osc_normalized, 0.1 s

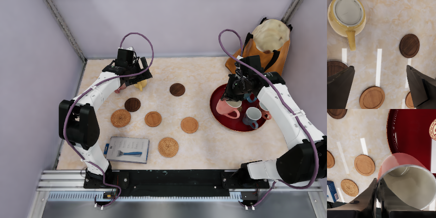R 318 -220 190, 48 20 -85, -16 -94 -32, 6. L 461 151 157, 66 -24 -71, 7 -92 38, 86. Camera -107 17 855, 49 4 -87, 1 -100 -4

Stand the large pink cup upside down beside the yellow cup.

[0.030, 0.041, 0.039, 0.116, 0.005, -0.008, 1.00, -0.052, -0.047, 0.036, -0.116, -0.008, 0.005, -1.00]
